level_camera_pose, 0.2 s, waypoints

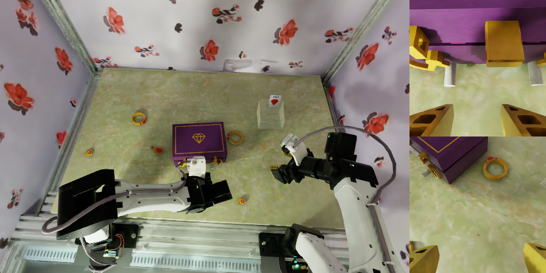R 250 635 250, -52 72 47, 68 1 74, 68. L -21 744 232, -4 74 67, 100 0 5, 39. Camera 784, 1 88 47, 100 -1 0
R563659312448572547568501574068 L495686308496574567600500505039

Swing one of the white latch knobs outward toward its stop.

R563659312449572547568501573068 L487684309496577564600500507030
